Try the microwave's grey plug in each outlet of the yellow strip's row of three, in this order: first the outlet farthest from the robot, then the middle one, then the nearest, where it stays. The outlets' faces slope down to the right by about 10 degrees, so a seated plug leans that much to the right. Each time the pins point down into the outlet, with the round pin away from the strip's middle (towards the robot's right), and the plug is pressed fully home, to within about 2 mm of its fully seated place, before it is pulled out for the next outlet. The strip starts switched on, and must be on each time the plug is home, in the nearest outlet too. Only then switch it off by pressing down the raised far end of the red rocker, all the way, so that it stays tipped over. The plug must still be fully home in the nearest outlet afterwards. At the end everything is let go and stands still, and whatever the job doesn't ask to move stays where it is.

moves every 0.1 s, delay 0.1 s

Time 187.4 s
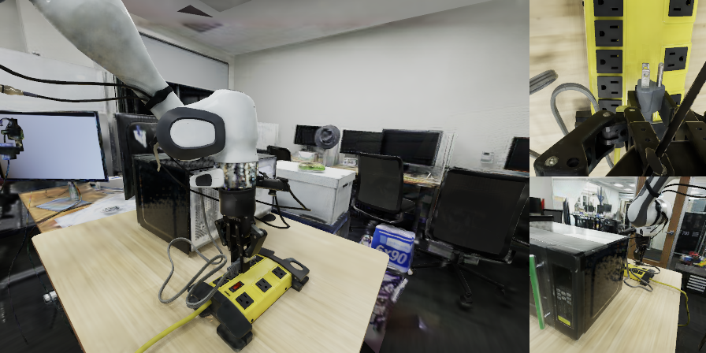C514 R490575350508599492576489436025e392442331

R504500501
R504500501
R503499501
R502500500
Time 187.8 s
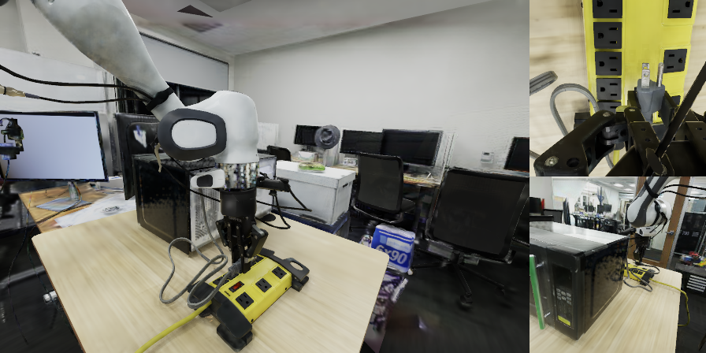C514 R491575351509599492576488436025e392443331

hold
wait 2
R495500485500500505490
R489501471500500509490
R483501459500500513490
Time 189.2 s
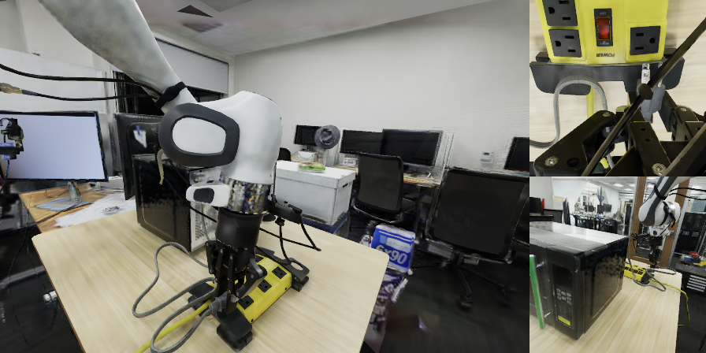C514 R485578328487599489575502434025e399442325

R476495470503497512490
R479507474503497510490
R480519479502497509490
R480522485502497508490
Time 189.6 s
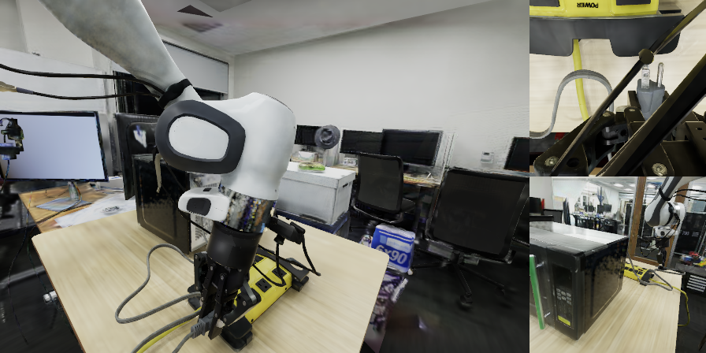C514 R481579317477597489575510435025e402443323

R484528492502497507490
R488531498503498505490
R498523510504498503490
R509515519504498501490
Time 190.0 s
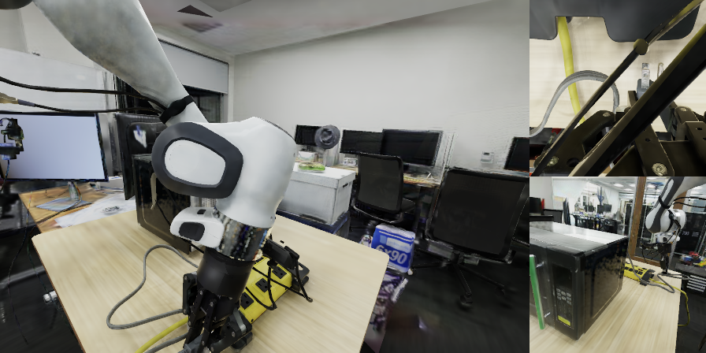C514 R478586313472595487575513435025e405446324

R515507523504498501490
R516503524504499501490
R510500518504500502490
R504499512503501502490
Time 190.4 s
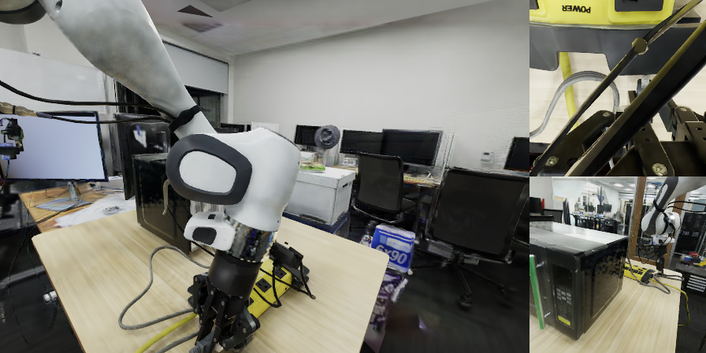C514 R481589318474596487577512437025e407449326

R500498507503501503490
R498497506503501503490
R498493505503501503490
R498489505503501502490
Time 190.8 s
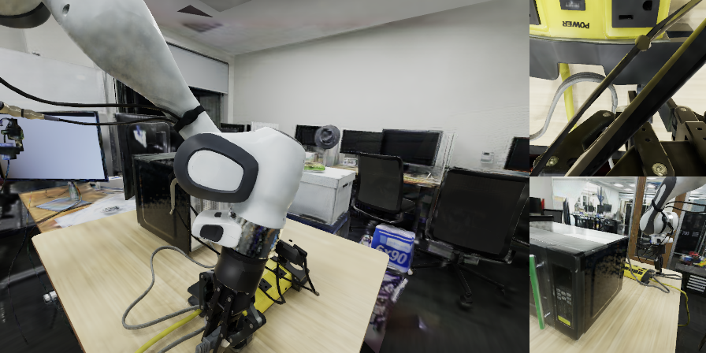C514 R483588319474596487577513437025e408450326

R499485506503501502490
R500480506503501502490
R503476508503501502490
R505472510503501502490
R508470512503501502490
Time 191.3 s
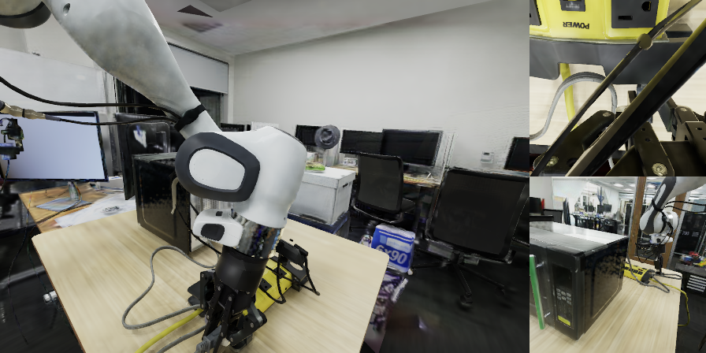C514 R483588319473595487577513437025e408450326

R510469513503501502490
R512470516
R514471518
R515473520
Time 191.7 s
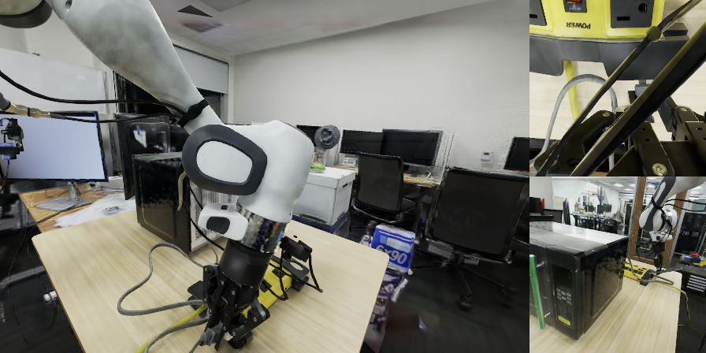C514 R484585320471595487576515436025e408450326

R517474522503500499490
R519477524503500499490
R520479526503500499490
R521482528503500498490
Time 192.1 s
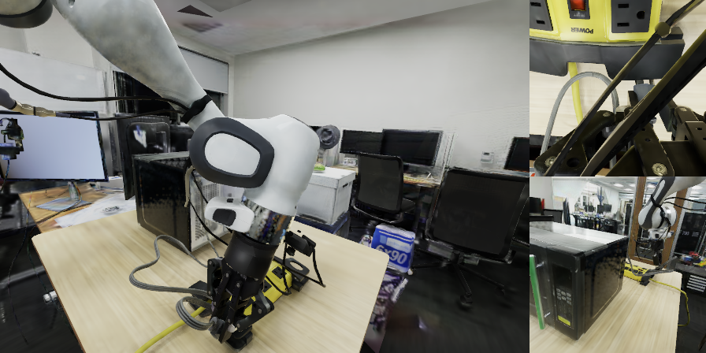C514 R485583321470594487575515436025e408450326

R523485530503500498490
R523488531503499497490
R524490532504499497490
R523491531504500497490
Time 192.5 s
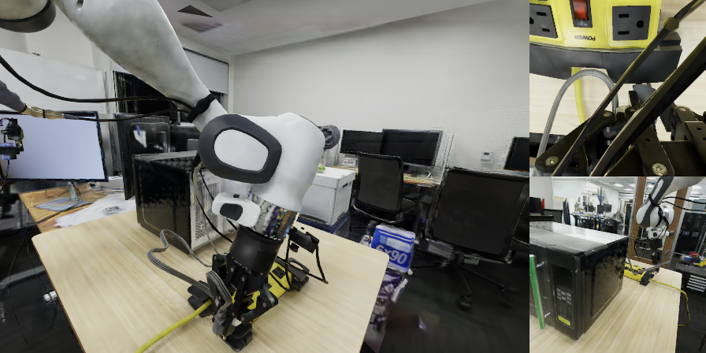C514 R486582322469594486575516436024e409451326

R522491530505500496490
R516492523505500496490
R509493516505500495490
R506491512505500495490
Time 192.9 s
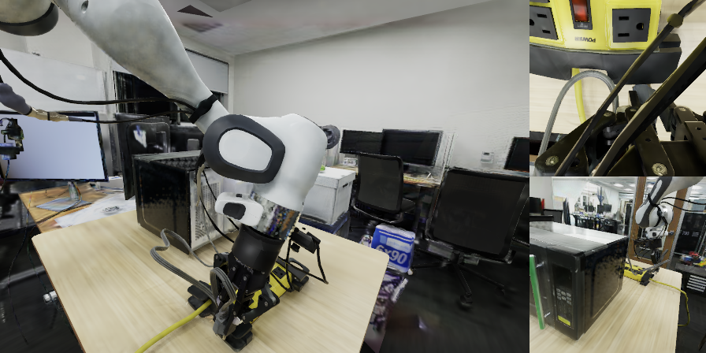C514 R487582323468593485575516436024e410452327

R503489508505500495490
R504481507505500495490
R504473507505500496490
R509463520504500497490
R512456533503500497490
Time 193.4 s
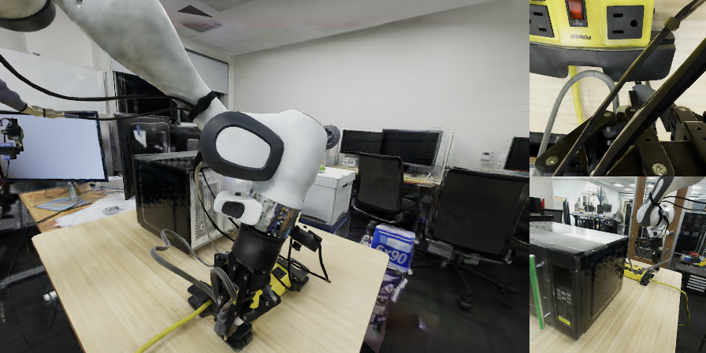C514 R488580322469594486575515436024e409451326

R520460545502501497490
R523469550501502498490
R520483542
R522494538498502501490
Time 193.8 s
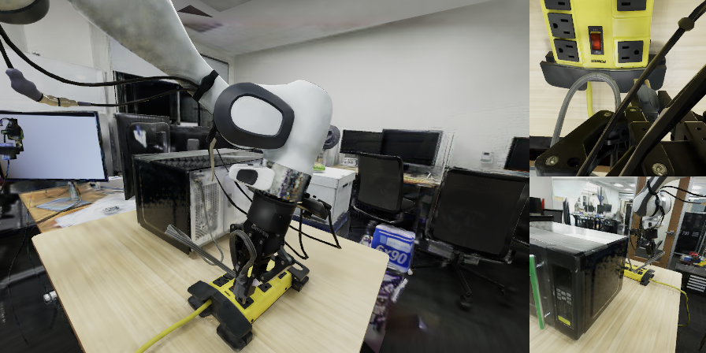C514 R495570332474596489575513435024e408450326

R525501536497502501490
R525504535497503502490
R528504537498503502490
R528504538499503502490
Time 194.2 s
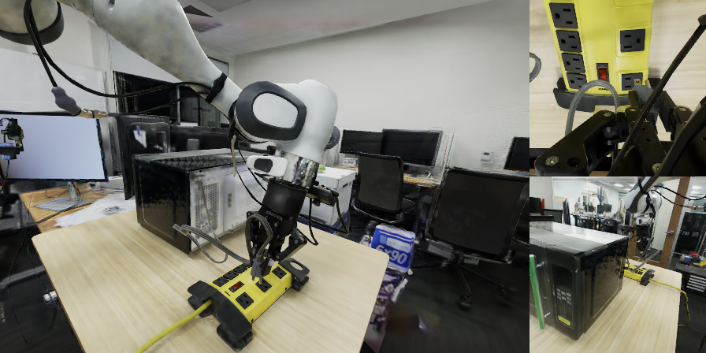C514 R501568342475596486574509433024e411456329

R527503537500503502490
R524503535
R520503532501502502490
R516503528
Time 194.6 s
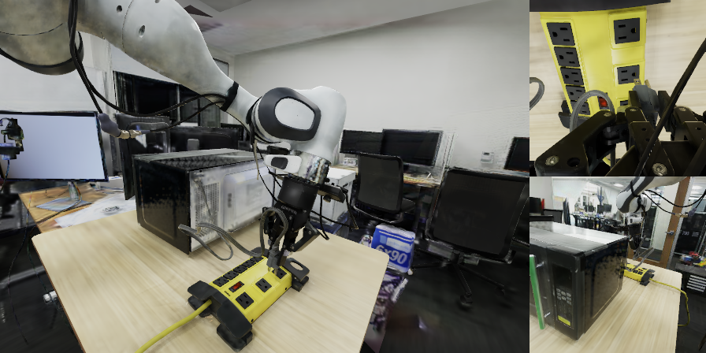C514 R509569350476596484572506431024e417465330

R511503524
R507505522502501502490
R504506520502501502490e509526503
R502507519502501502490e508525504
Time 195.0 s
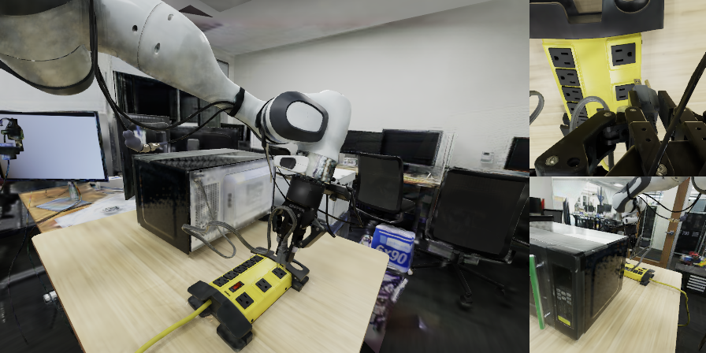C514 R513569354476596483571505430024e421472330

R501506517502500503490
R499506514
R498507514
R497506512
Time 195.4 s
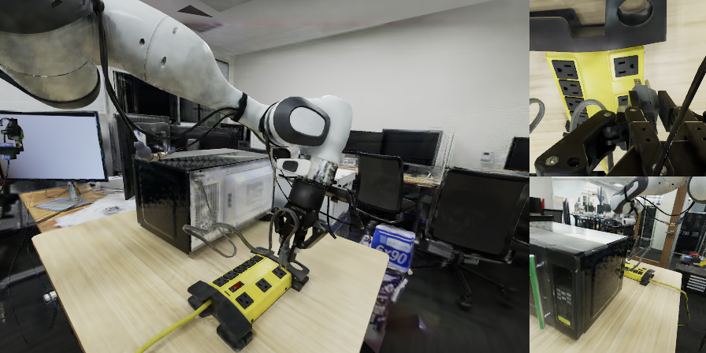C514 R515571356476596483571506430024e422477331

R496504510
R496501509
R496499509502501502490
R496499509502501502490
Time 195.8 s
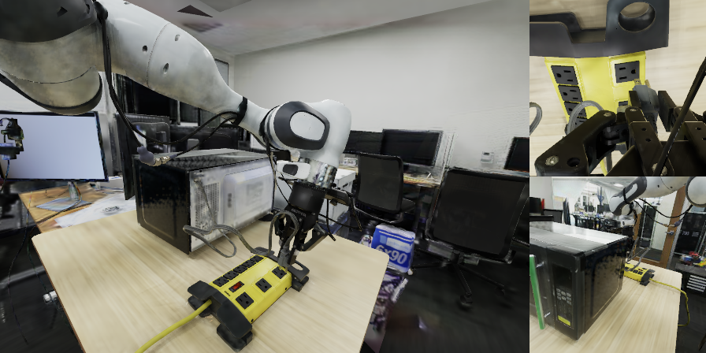C514 R515573357476595483571505430024e423479331

R495499509502501502490
R496499507
R497500505
R499500503
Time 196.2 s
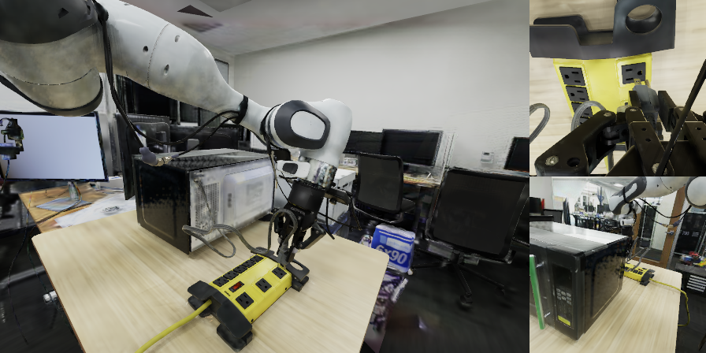C514 R514573359474595485570508429024e423479331

R499500501
hold
hold
hold
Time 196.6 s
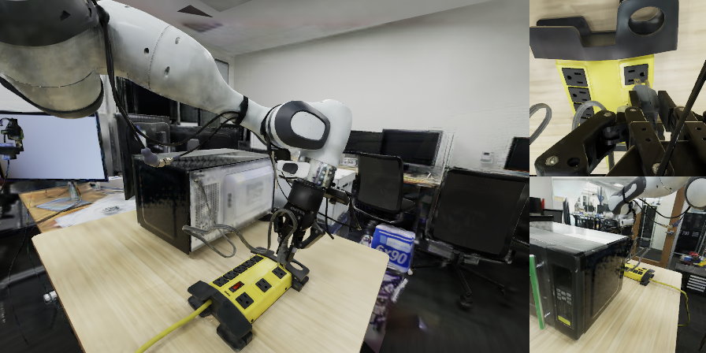C514 R514573359474595484570508429024e423480331

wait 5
R499501499498495503490
R499502499496490505490
R501505500496490504490
R505509498497492502490
R507510496498494500490
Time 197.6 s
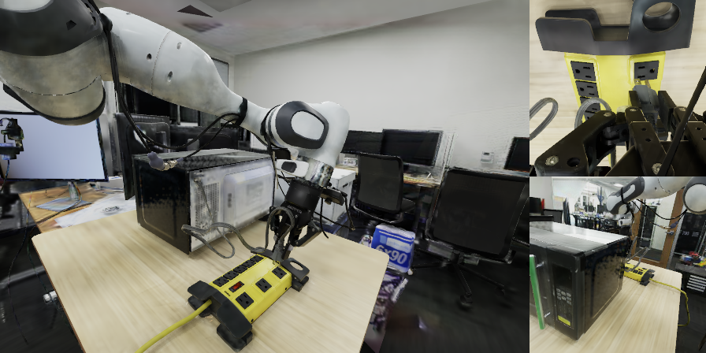C514 R512573361471594482573509432024e424483331

R508507494498495500490
R507504493499496500490
R508502494499496499490
R507501494499497500490
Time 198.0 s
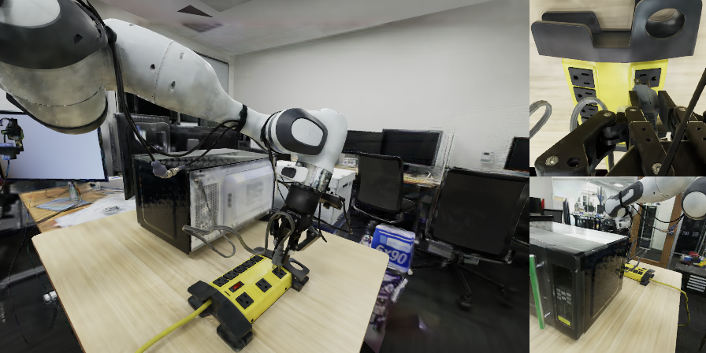C514 R512576361471594480574509434024e425486331

R506503494499497500490
R506505495499497500490e502509499
R506505495499497499490
R505505496499497499490
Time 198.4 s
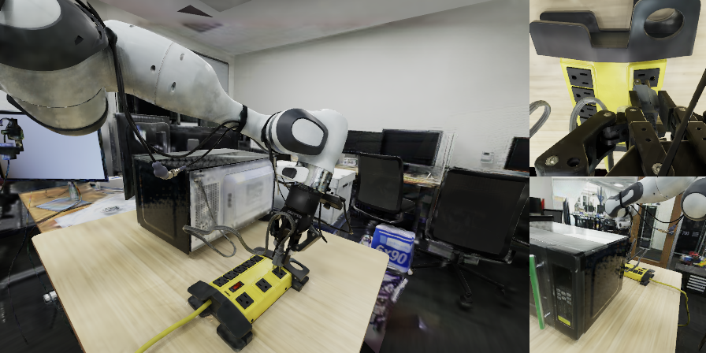C514 R512576360471593479574509434024e425487331

R503505498500497500490
R503504500501497500490
R503502500
R503502500
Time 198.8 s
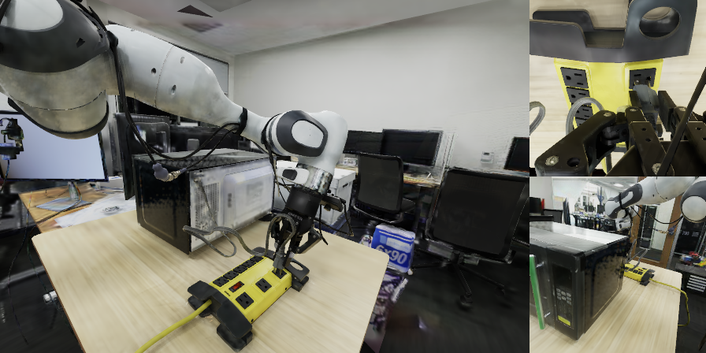C514 R512577359471593478575508434024e425488331

R503502500
R503501500
R503501500
R503501500
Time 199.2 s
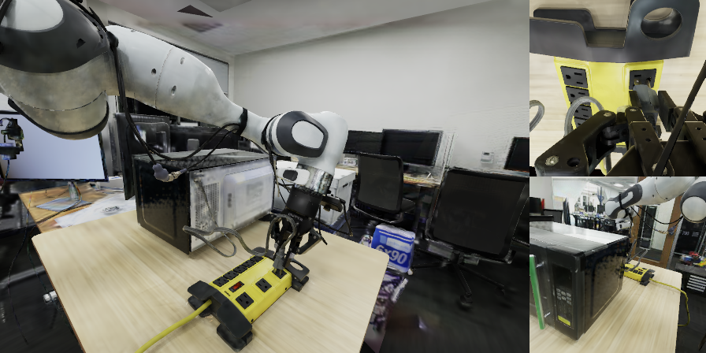C514 R512577359471593478576509436024e425488331

R503500500
R502500500
hold
hold
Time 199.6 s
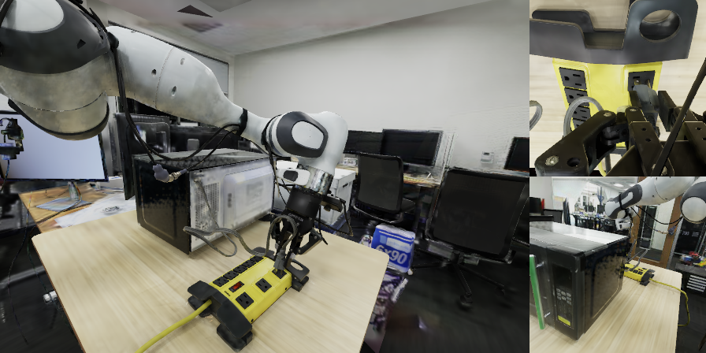C514 R513577359472594478576508436024e425488331

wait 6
R500502502
R500504503
R499512503
R497520503
R495531503
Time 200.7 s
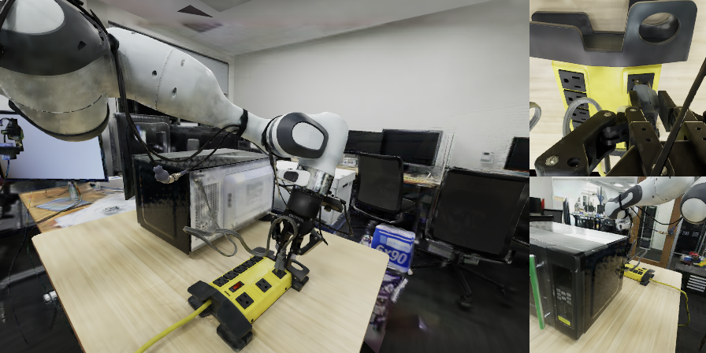C514 R513578360472594479576508436024e425489331

R494536504
R496535503
R496533503
R496534503
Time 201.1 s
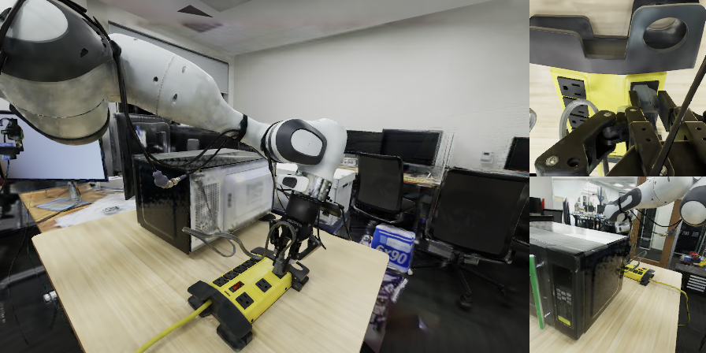C514 R512581360471593479576509436024e425490331

R498517501
R501500500
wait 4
R502488499
R504475497
R505465496
R507455495
R504459494
R500469492
R484484481
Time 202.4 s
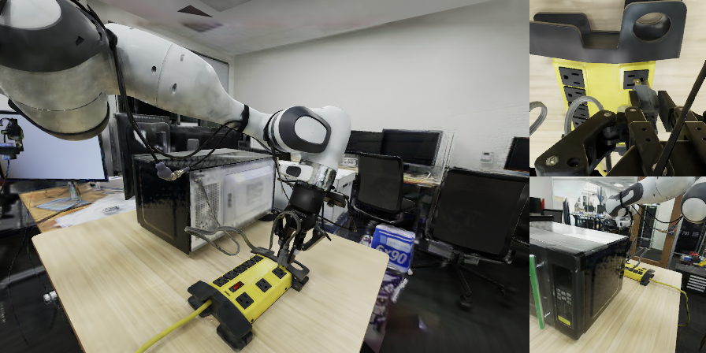C514 R515573360473594480576508436024e425487330

R471495471498499502490
R469498471498498502490
R464498471498498503490
R463496474499498503490
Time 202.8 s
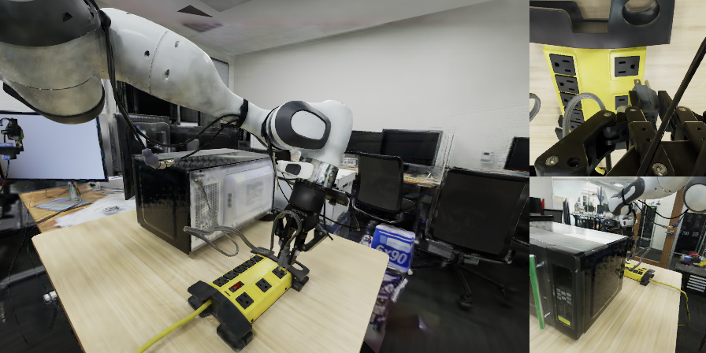C514 R514573355474595481576508436024e422480332

R465496475499498502490
R469496478
R474498484
R479500489
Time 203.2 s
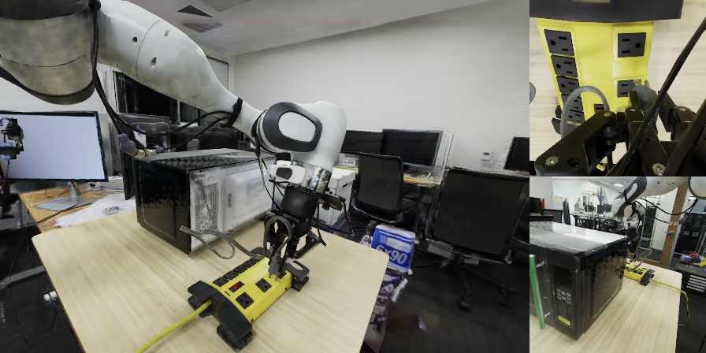C514 R509574350474595481577509436024e417473335

R483499492
R486500494
R487501495
R488501496
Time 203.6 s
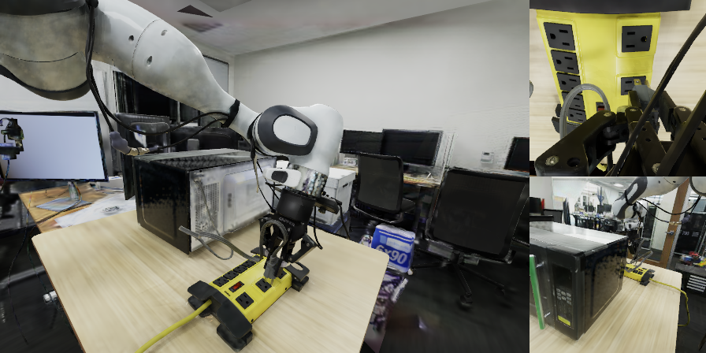C514 R507576349474595481577509436024e416472335

R489502496
R489502497
R490504497
R490503497
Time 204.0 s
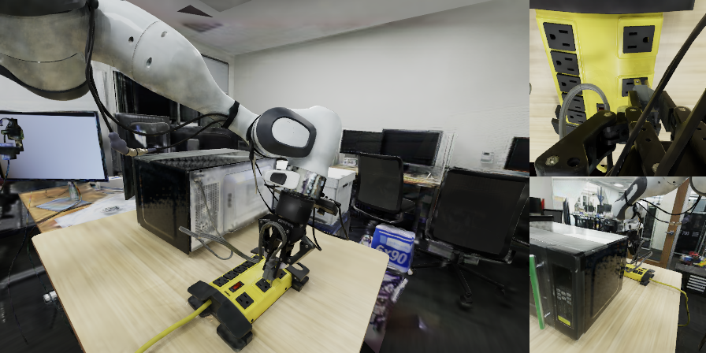C514 R507576350474595481577509436024e416472336

R490502497
R490502497
R490502497
R490502497
R490502497
R490502497
R490502497
R491502497
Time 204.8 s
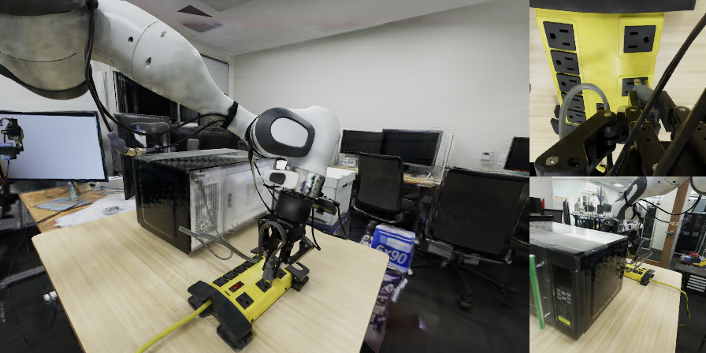C514 R506576349474595480577508437024e415472336

R492502497
R494503498
R496503499
R499502500
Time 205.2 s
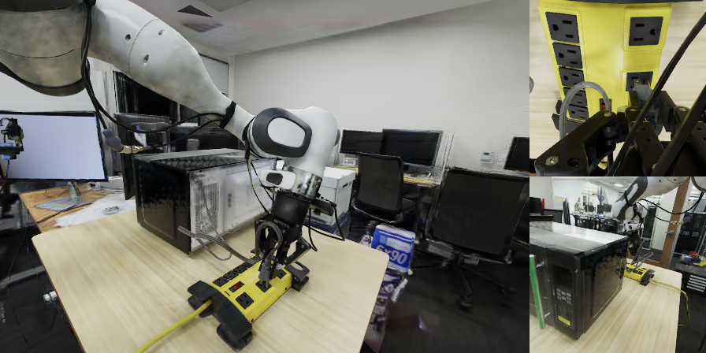C514 R504577349473594479578508437024e414470336

R503497501
R503495500
R503495500
R503495500
R503495500
R503495500
R503495500
R503496501
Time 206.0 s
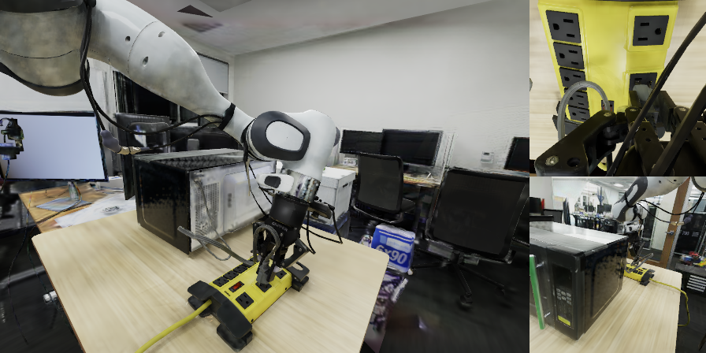C514 R503578349473594479578509437024e414470336

R503498501
R502499501
R502501501
R501502500
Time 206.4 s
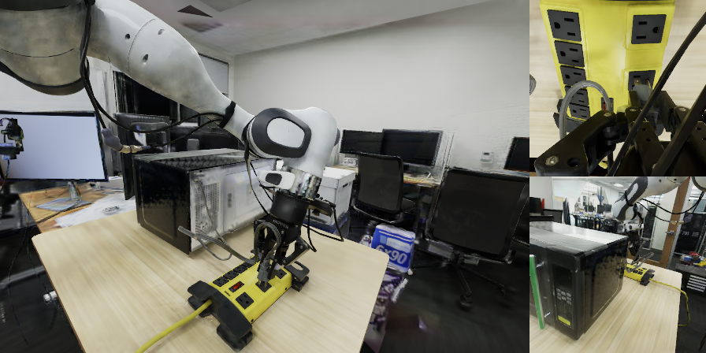C514 R504577349473594479578509437024e414470336

R501502500
R501502500
R501502501
R501502501
R501502501
R501502501
R501502501
R500505501
R500507502
R498514503
R497521503
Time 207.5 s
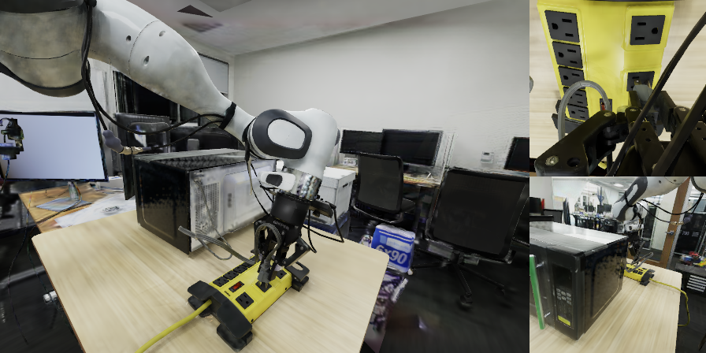C514 R504577348473594479578509438024e414471336

R497529504
R497533504
R496532504
R497529503
